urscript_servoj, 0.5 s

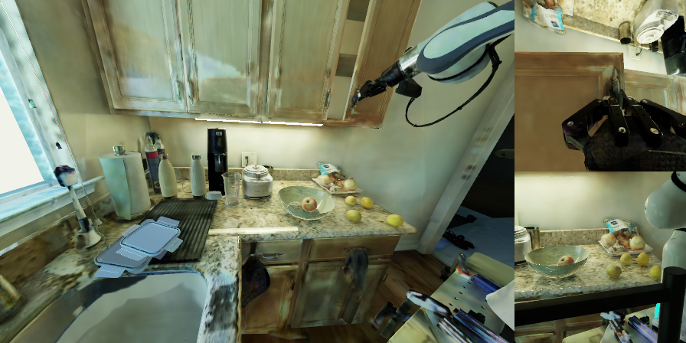R joints 5 -30 -9 -138 6 169 -12, 585 -40 600, 86 2 -50, -3 100 0, 14. Camera 93 692 473, 86 -40 -33, -41 -91 5
servoj([0.0948, -0.5251, -0.1513, -2.4041, 0.1092, 2.9462, -0.2012])
rq_move(216)

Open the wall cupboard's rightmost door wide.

servoj([0.3296, -0.8406, -0.4422, -2.5315, 0.1591, 2.7574, -0.5513])
rq_move(255)
